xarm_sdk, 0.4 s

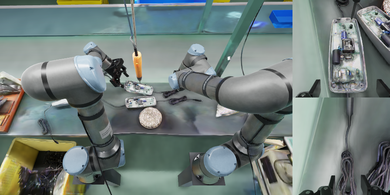R 471 -174 58, -8 23 -97, -94 -33 0, 44. L 514 144 63, -16 -55 -82, -96 28 0, 88. Camera -139 -12 983, 50 2 -86, 1 -100 -2
right.set_servo_cartesian([471.2, -174.4, 57.7, 180.0, 14.1, -70.6])
right.set_gripper_position(429)
left.set_servo_cartesian([513.8, 144.3, 62.9, -179.8, -34.9, -106.2])
left.set_gripper_position(850)

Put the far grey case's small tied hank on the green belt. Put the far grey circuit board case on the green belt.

right.set_servo_cartesian([466.3, -166.8, 22.3, 179.6, 14.1, -70.9])
right.set_gripper_position(426)
left.set_servo_cartesian([505.9, 119.5, 26.4, -179.9, -35.1, -106.1])
